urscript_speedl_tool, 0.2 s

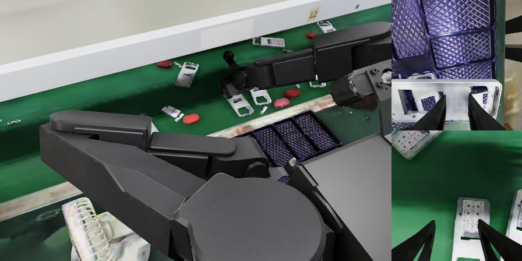R 117 685 756, -28 82 50, 87 -1 50, 56. L 137 621 295, 22 97 -11, 25 -16 -95, 26. Camera 747, 0 77 64, 100 0 0

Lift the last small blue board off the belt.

speedl(in_tool([0.006, -0.034, 0.000, 0.09, 0.02, -0.07]), a=5) # right
rq_move(108) # right
speedl(in_tool([-0.044, -0.068, -0.032, -0.05, 0.04, 0.04]), a=5) # left
rq_move(202) # left
